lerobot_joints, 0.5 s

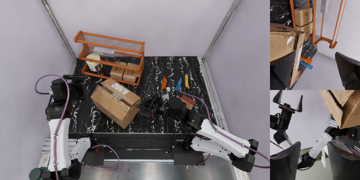R joints 57 48 48 -15 -5 89, 130 -7 311, 45 85 -27, -12 -24 -96, 55. L joints 7 50 69 -50 5 -82, 269 290 332, 86 2 -50, 50 -8 86, 88. Camera -159 2 975, 51 3 -86, 1 -100 -2
{"right_j1.pos": 56.8, "right_j2.pos": 48.4, "right_j3.pos": 48.2, "right_j4.pos": -15.5, "right_j5.pos": -5.3, "right_j6.pos": 88.6, "right_grip.pos": 61, "left_j1.pos": 6.7, "left_j2.pos": 49.7, "left_j3.pos": 68.9, "left_j4.pos": -49.6, "left_j5.pos": 5.1, "left_j6.pos": -81.8, "left_grip.pos": 99}

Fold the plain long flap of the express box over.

{"right_j1.pos": 57.5, "right_j2.pos": 49.8, "right_j3.pos": 49.6, "right_j4.pos": -19.8, "right_j5.pos": -4.2, "right_j6.pos": 89.2, "right_grip.pos": 100, "left_j1.pos": 6.7, "left_j2.pos": 49.7, "left_j3.pos": 68.9, "left_j4.pos": -49.6, "left_j5.pos": 5.1, "left_j6.pos": -81.8, "left_grip.pos": 100}
